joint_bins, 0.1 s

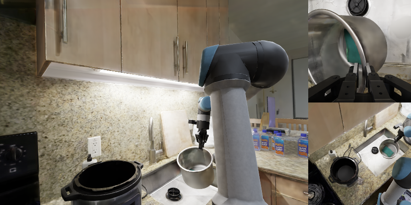R joints -237 -72 90 -98 -83 -56, 442 -386 328, 1 20 -98, -2 -98 -20, 9. Camera 40 396 599, 72 -70 0, -70 -72 -2

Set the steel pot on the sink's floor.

127 132 130 122 128 127 1
